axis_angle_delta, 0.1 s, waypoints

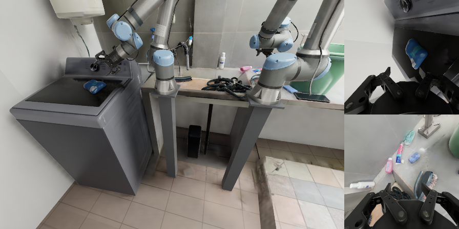R 479 -355 175, 54 -2 -84, -64 -66 -39, 88. L -64 699 236, -30 81 -50, 26 -43 -86, 87. Camera -786 19 540, 75 23 -62, 26 -97 -4

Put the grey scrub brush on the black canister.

right position: -4.7 -2.2 -5.8; rotation: 0.49 -0.12 -0.87 14.3; gripper: 8.8
left position: 0.0 0.0 0.0; rotation: -0.73 -0.64 -0.25 0.4; gripper: 8.7
